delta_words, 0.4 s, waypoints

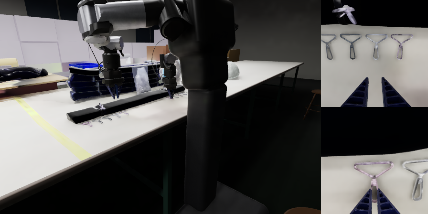R 78 358 1315, -1 100 0, 68 0 73, 9. L -247 258 961, 0 100 0, 67 0 75, 21. Camera 372, 0 31 95, 100 1 0

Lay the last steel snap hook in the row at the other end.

R right 1 down 1 tipaway 0 open 13 L right 0 tipaway 0 open 1
